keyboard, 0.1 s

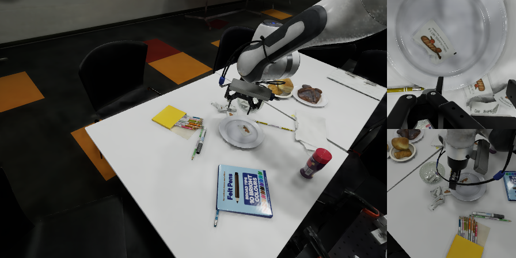R 236 532 654, -5 100 3, -93 -6 36, 80. Camera 603, 6 71 70, 100 -9 0

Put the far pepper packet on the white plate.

> a4 w7 e2 z5
